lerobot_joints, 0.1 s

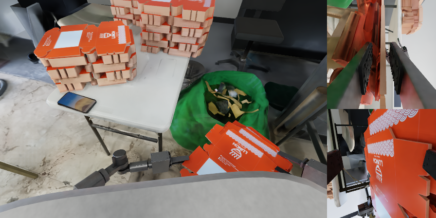R joints 56 -66 -50 -87 108 61 -3, 266 -572 -152, 81 39 -43, -38 -19 -90, 94. L joints -96 -102 132 -55 -107 46 31, 349 -155 -212, 5 -100 -1, 0 -1 100, 19. Torso joints 16. Base. Head -6 50. Camera 60 -9 553, 63 -7 -77, -11 -99 0
{"right_j1.pos": 56.2, "right_j2.pos": -65.9, "right_j3.pos": -49.7, "right_j4.pos": -87.4, "right_j5.pos": 108.1, "right_j6.pos": 61.5, "right_j7.pos": -2.6, "right_grip.pos": 100, "left_j1.pos": -96.3, "left_j2.pos": -101.7, "left_j3.pos": 132.2, "left_j4.pos": -55.2, "left_j5.pos": -107.1, "left_j6.pos": 46.2, "left_j7.pos": 30.9, "left_grip.pos": 20, "t1.pos": 16.1, "forward.pos": 0.0, "left.pos": 0.0, "turn_left.pos": 0.0, "pan.pos": -5.9, "tilt.pos": 50.0}

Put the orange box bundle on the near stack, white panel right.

{"right_j1.pos": 57.8, "right_j2.pos": -65.5, "right_j3.pos": -51.1, "right_j4.pos": -88.2, "right_j5.pos": 106.5, "right_j6.pos": 60.1, "right_j7.pos": -0.5, "right_grip.pos": 100, "left_j1.pos": -96.1, "left_j2.pos": -101.4, "left_j3.pos": 132.4, "left_j4.pos": -55.8, "left_j5.pos": -107.2, "left_j6.pos": 46.1, "left_j7.pos": 30.9, "left_grip.pos": 19, "t1.pos": 16.1, "forward.pos": 0.0, "left.pos": 0.0, "turn_left.pos": 0.0, "pan.pos": -5.9, "tilt.pos": 50.0}
